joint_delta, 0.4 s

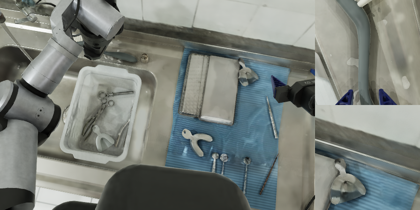R joints -18 -47 -27 -131 -61 92 -83, 433 -319 316, 75 22 -62, 28 -96 0, 103. L joints -70 34 -32 -65 43 101 -9, 526 216 167, 19 20 -96, 92 -37 11, 25. Camera 135 -4 935, 28 3 -96, 11 -99 0

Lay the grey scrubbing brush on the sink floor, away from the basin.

L509499496512498480512498
